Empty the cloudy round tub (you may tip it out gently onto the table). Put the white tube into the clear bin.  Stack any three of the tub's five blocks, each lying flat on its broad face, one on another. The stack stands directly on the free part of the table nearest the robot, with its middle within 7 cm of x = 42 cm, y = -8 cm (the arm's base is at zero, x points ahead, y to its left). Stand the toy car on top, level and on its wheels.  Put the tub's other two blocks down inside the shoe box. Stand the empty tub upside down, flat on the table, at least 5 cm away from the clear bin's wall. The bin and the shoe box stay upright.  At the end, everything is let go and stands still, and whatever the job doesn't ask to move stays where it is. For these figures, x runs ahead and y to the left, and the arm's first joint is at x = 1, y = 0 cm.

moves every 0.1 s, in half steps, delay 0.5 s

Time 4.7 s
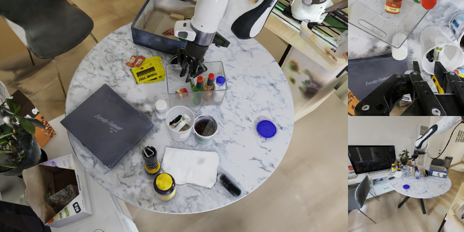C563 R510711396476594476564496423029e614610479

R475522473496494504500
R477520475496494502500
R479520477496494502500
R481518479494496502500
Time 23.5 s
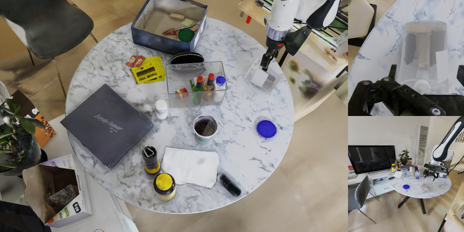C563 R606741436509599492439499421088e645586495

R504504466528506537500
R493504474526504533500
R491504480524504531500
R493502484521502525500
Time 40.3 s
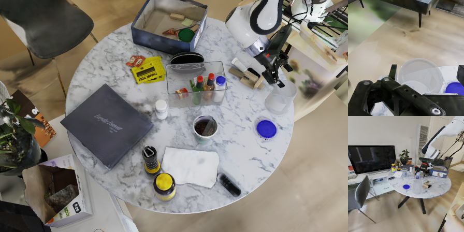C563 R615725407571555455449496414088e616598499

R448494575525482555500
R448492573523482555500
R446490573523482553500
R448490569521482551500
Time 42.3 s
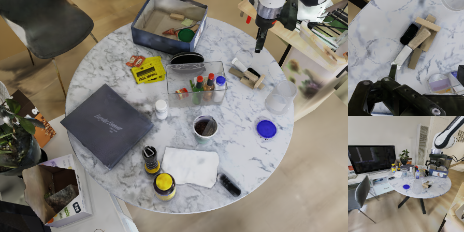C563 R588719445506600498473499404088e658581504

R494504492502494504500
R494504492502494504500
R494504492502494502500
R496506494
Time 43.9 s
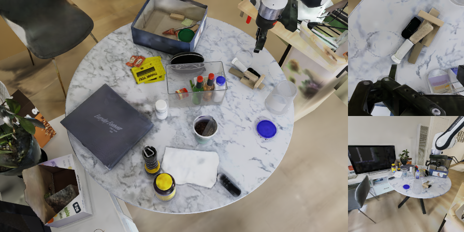C563 R587719445501600500477500403088e659581504

R500510504500480500500
R498518506500466500500
R498526508498454500500
R495530512498448500460
R495534514498444500460
R495536518498444500460
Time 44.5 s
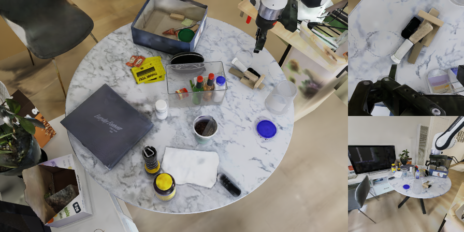C563 R587719445501600500479500402088e658581504

R495536516498442500464
R495536516498442500474
R497534516498442500483
R497534516498442500493
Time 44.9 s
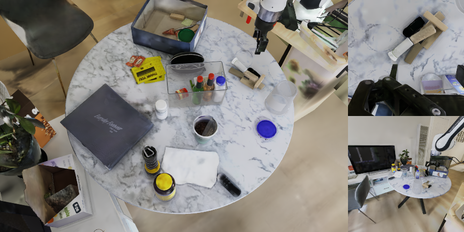C563 R586722445501600501499501400081e655582504

R497534518500442500500
R495534518500442502500
R495534518498442502500
R495534516498442500500
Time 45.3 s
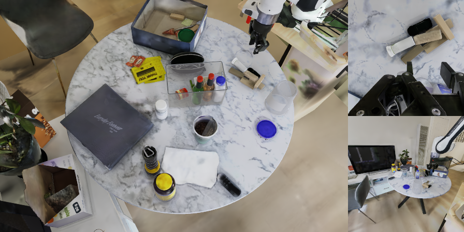C563 R585727447501600500526500403043e650582503

R497534518498442500500
R495534518498442500500
R495534516498442500500
R495534516498442502500
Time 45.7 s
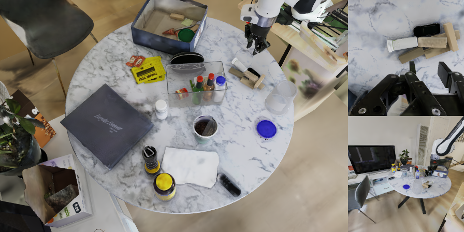C563 R585731448501600501551500414040e645583503

R495534516498442502500
R495534516498442502500
R497534516498444500500
R497534516498444500500
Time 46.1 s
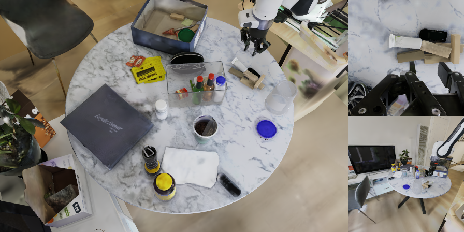C563 R584735449501600501573500431040e640585503

R495534514498442500500
R493532514498442500500
R493532512498442500500
R492532510498442500500
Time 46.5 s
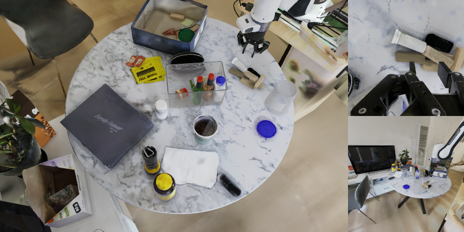C563 R584740451500600501589500454040e635586503

R490532507498442500500
R490532507498442500500
R490534507498442500500
R490534507496442500500
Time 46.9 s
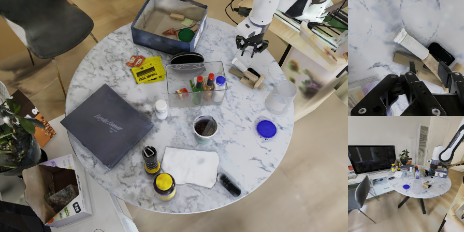C563 R584745453500600501598500479040e630589504

R492534508496442500500
R492534508496442500500e466522496
R492532508498442500500
R492534508498442500500
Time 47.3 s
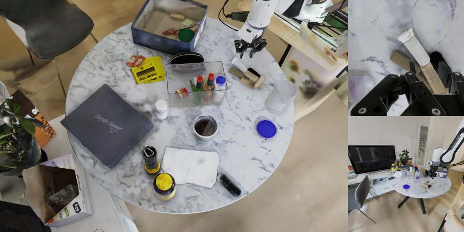C563 R583749454500600502600500507040e625591504

R492532504498444502500
R494526498498458502500
R496524496498470502500
R496522494498480500500
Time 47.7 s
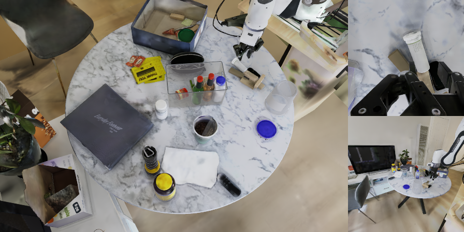C563 R582753456500600501594499534040e619594505

R496522494498482500500
R496522496498484502500
R496522496498486502500
R498520496498488502500
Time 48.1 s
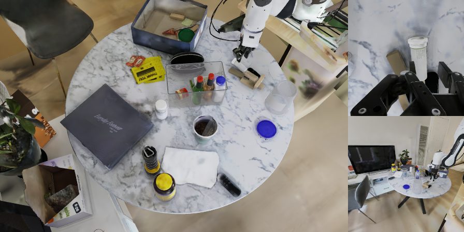C563 R582758458500600501584499554040e615597505

R498514494498490502500
R498508494498492502500
R496504494498494502500
R496500494498494502500
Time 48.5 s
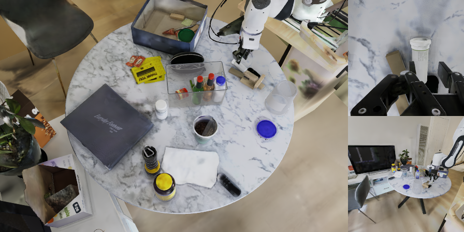C563 R581760458501600501580499560040e613599504

R496500494498494502500
R498500496498494502500
hold
hold
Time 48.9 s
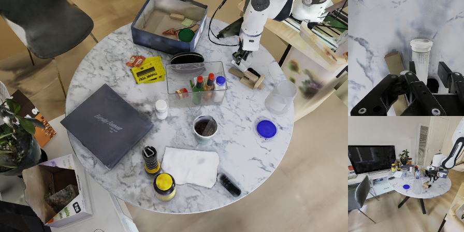C563 R582763458501600501579499562040e611601503

hold
hold
hold
hold
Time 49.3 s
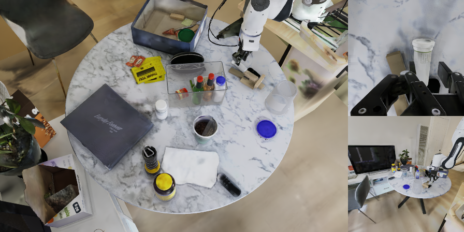C563 R581763457500600500578500563040e611601503

R502510500
R502520500
R502524500
R502526498
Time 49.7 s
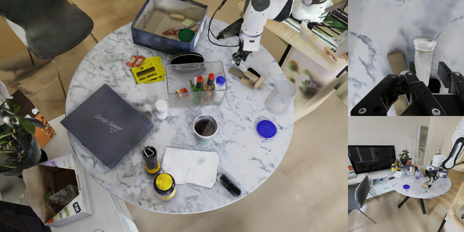C563 R581763457500600500577500564040e611601502

R498526496
R496524494
R496522492
R496520492500506500500
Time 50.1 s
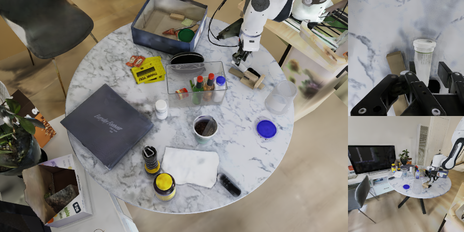C563 R581764458500600500576500564040e611601502

R496516492500506500500
R496514494500506500500
R496510494500506502500
R496506494500506502500
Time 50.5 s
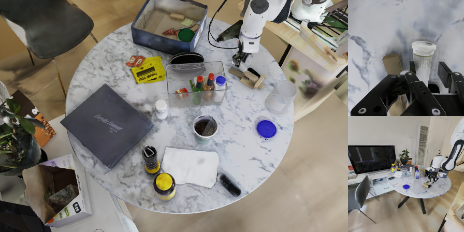C563 R582767458500600500575500566040e609604500

R498504494500506502500
R498502494500506500500
R496502494500506500500
R496502494
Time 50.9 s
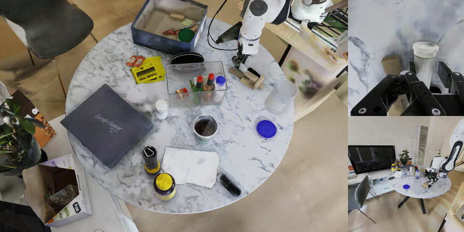C563 R582769458501600500575500566040e608605499

R498502496
hold
hold
hold
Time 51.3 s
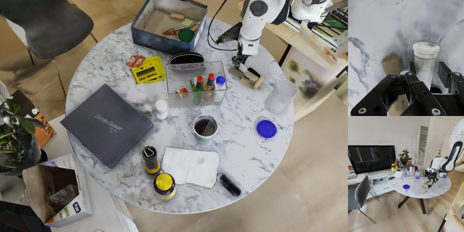C563 R582769458500600500576500565040e607606498

hold
R500498504502500500461
R500498504502500500461
R500498506502500500464
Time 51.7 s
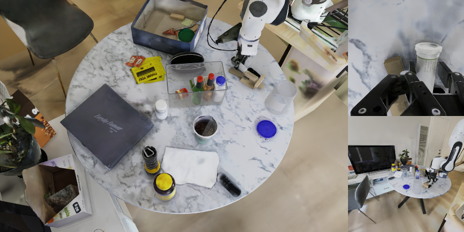C563 R581770457500600500577500564040e607606498

R500498506502500500473
R500498504502500500473
R500498504502500500473
hold
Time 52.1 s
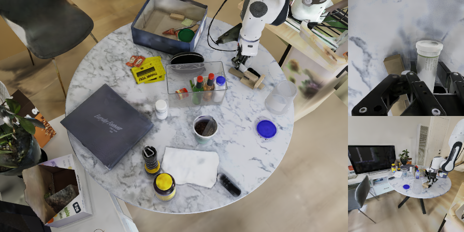C563 R581770456500600499577500564032e607606498

hold
hold
hold
R500470504
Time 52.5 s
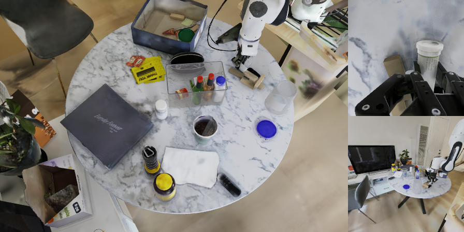C563 R581770457500600500577500563028e607606498

R500442504
R500398502
R502362504
R505340510
R509330516
R493340514502500504490
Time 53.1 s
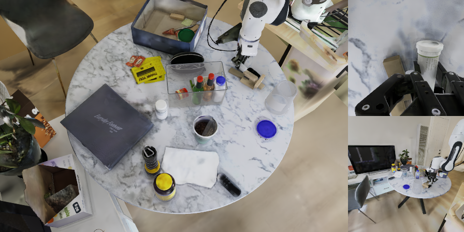C563 R581769457500600501577499563028e608605499

R474354507502504506490
R450398493502510508490
R431436478500514508490
R420466462496518506490
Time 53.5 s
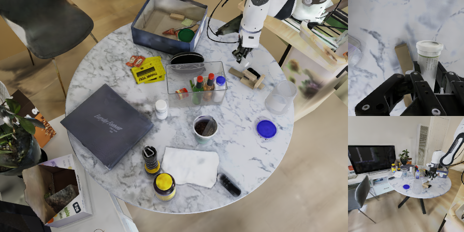C563 R579752454502600499579499561028e618595507

R438486465492516502490
R432500458490520499490
R426508450490522499490
R415508440490524499490
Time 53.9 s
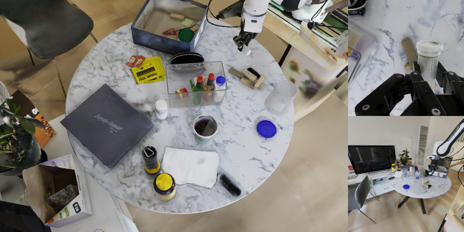C563 R575732453499600500582501558027e637585507

R435510445490518497490
R433512443490518497490
R427512440492520500490
R417510436492524500490
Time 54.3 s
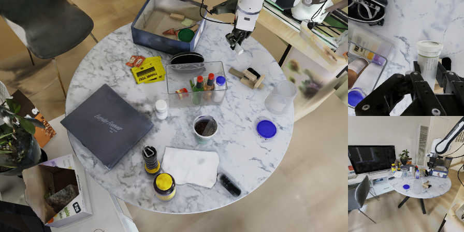C563 R566728450495600500586504551027e634586508

R435510445494518500490
R431512444492518500490
R425512442492520500490
R415512438492522502490
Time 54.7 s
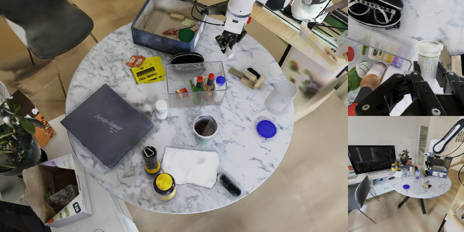C563 R556728445494600497591507541027e625590510

R433514447494516500490
R431516446494516500490
R433518447496516500490
R433516449496518502490
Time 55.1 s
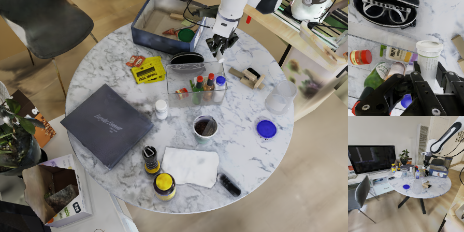C563 R546727439492600496595509531027e618594509

R437516449496516502490
R448516455496512502490
R458522462496508500490
R466526468498506500490
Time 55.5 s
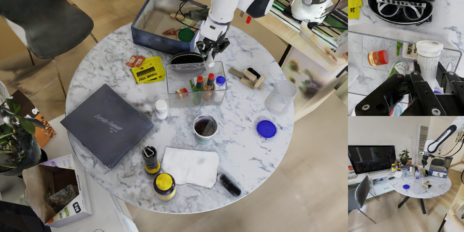C563 R536727433491599494597510522027e612599507

R471528473
R475528473498504500490
R479528473
R479526475498504502490
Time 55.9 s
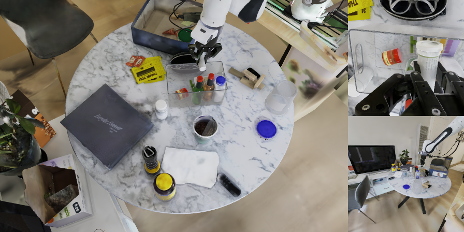C563 R528728429489599493598512513027e608603505

R479526475
R483522477
R487518477
R489514479
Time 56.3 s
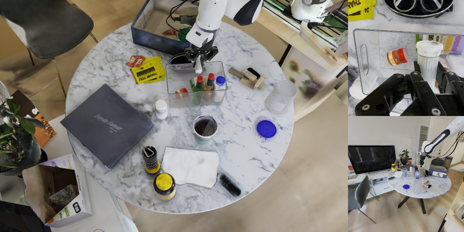C563 R525730427489599493599511510027e605606504

R491512482
R493510484
R497508488
R496504494
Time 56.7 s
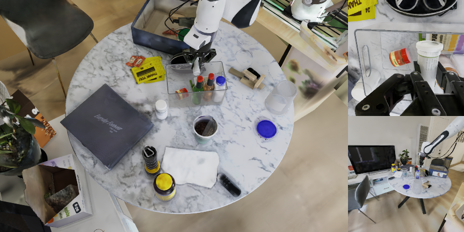C563 R523732426489599493599512509027e603608503

hold
hold
hold
hold
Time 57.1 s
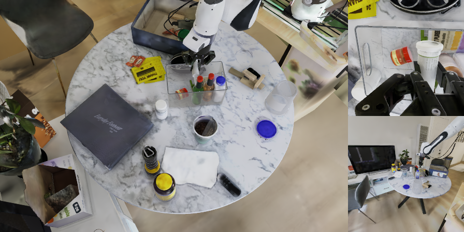C563 R522733424489599493599512509027e603610501

hold
R504500500
R504500500
R506500502
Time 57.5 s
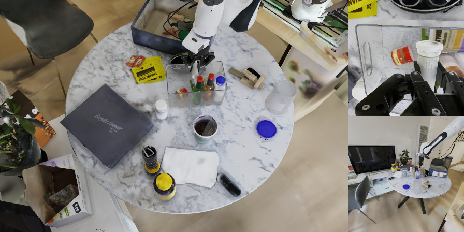C563 R522733424488599493599512509027e602610501

R506500502
R506500502
R506500502
R504500502
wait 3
R500496502
hold
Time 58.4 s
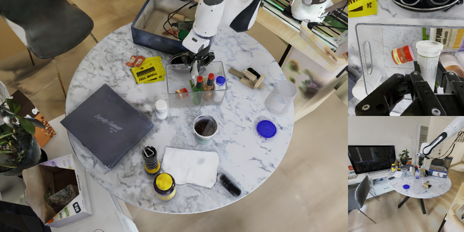C563 R522734423488599493599512509027e602611501

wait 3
R502518500502500496490
R502542502502500494490
R502566504504500492490
R500586504506500490490
R496598502509500488490
R488600495508498490490
R484576491508498494490
R482568493508498494490
R480562495510498497490
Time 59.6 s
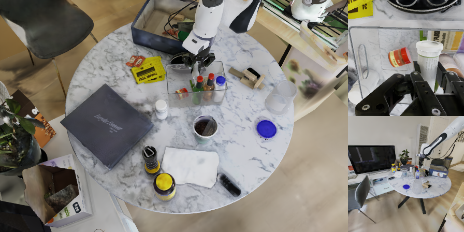C563 R523737425490599493599510508028e601612501

R482558497510496497490
R482550499510496497490
R484546499510496497490
R484542501510496497490
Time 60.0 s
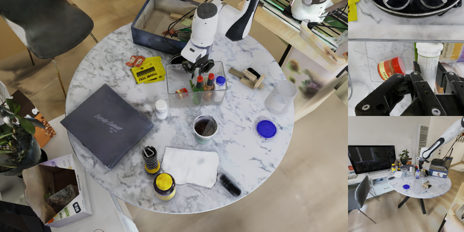C563 R525749425496600494600505507028e597619499

R484540501510498499490
R486538501510498499490
R486538501510498499490
R488538501512496499490
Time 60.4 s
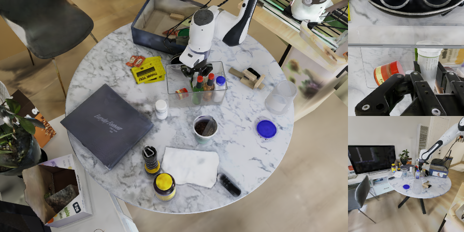C563 R524755425498600495600502508028e594623498

R488536501512496499490
R486530501510496499490
R486524501510496501490
R486520503510496501490
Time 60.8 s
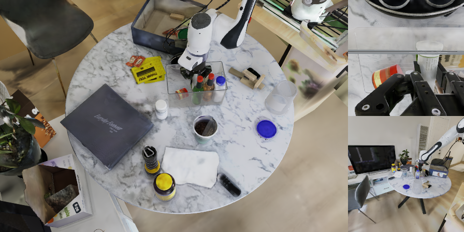C563 R524758425499600495600501508028e593626497

R488518503510498501490
R488516503510498501490
R488516503510498501490
R488516501508498502490
